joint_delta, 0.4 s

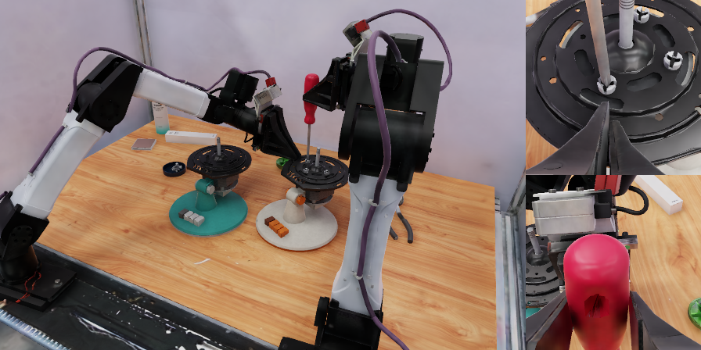R joints -1 95 70 22 -73 -1, 416 -145 301, 29 96 -1, 96 -29 -3, 28. L joints -30 136 106 4 72 27, 415 -110 152, -23 -96 -13, -97 24 -2, 0. Camera -369 -308 585, 81 28 -52, 33 -94 1

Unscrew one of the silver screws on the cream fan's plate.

R501462550406543494472
